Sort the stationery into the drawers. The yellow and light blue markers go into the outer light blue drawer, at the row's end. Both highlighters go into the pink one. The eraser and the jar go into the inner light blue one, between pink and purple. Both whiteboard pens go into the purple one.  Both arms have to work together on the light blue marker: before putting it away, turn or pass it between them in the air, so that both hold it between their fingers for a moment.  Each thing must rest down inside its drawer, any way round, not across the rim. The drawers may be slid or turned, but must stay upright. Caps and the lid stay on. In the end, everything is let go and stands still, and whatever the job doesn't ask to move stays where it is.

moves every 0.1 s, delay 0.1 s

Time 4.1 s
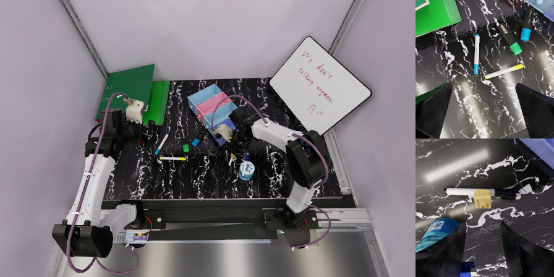C558 R525729372470595509534502594045 L433686374529563572594497465084

R495495504
R495495504
R495495504
R496495504
R497496503
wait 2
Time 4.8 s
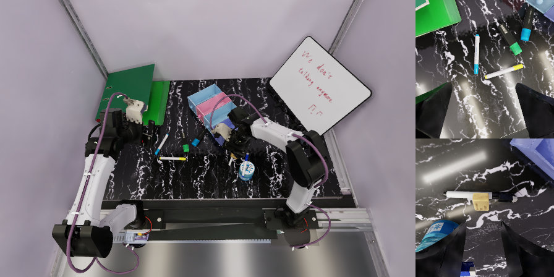C558 R524728374469594510533501594045 L433686374529563572594497465084

hold
R500503499499499498500
R500506499499499497500
R500508498498499497500
R500509498498499496500
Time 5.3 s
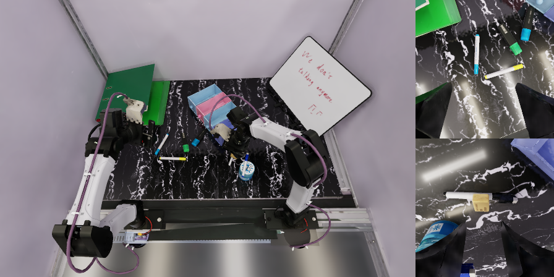C558 R524730373471595509532501595045 L433686374529563572594497465084

R500508498498500496500
R499507499499500496500
R500507498
R500508498
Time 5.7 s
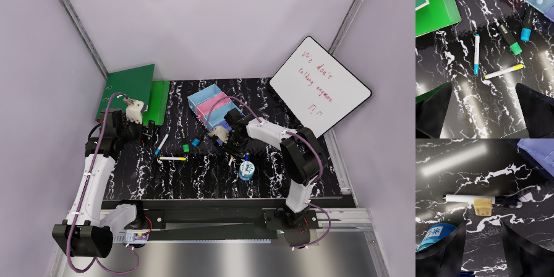C558 R523732373474596507531501595045 L433686374529563572594497465084

R500507499
R500510499
R500512499
R500513500
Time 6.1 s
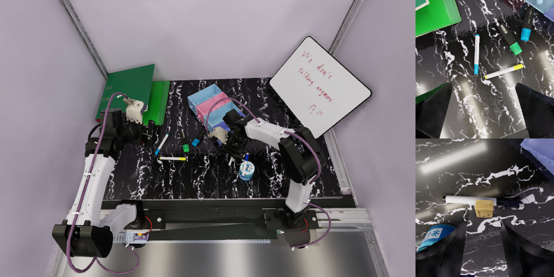C558 R523733373475597507531501595045 L433686374529563572594497465084

R500514499
R501516497
R501516497
R501516497
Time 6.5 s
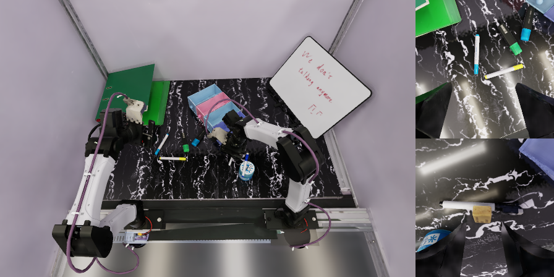C558 R523735373475596507530501595045 L433686374529563572594497465084

R501516497
R501515497
R501516497
R501516497
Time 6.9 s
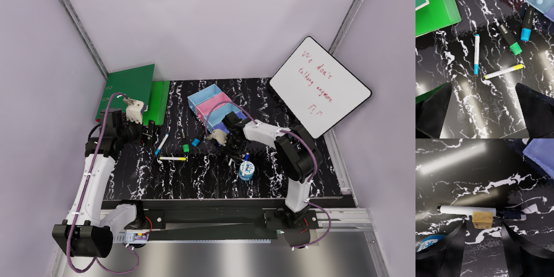C558 R522737374475596507530501595045 L433686374529563572594497465084

R502516497
R503516496
R502517496
R500500500500500500500
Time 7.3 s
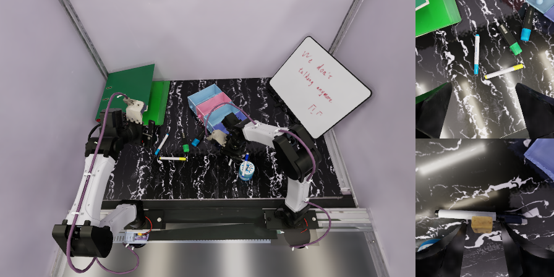C558 R522739374475597508530500595044 L433686374529563572594497465084

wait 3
R500502500500500500460 L503504500500503501460
R500503500500500500460 L507509500499505502460
R500503500500500500469 L510514500498510503471
R500503500500500500480 L513518500497514504500
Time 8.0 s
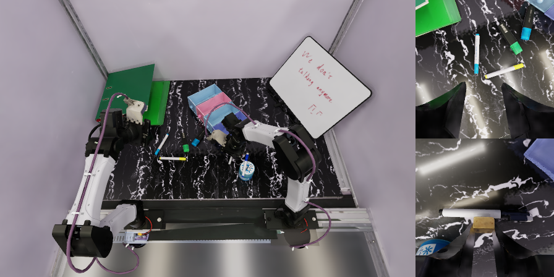C558 R522739374475597508530500595021 L433687374529564571593498464045

R500503500500500500480 L515519501497517505500
R500503500500500500480 L517518500498519505500
R500494500 L518517499498521505500
R500486500 L518517499498521505500
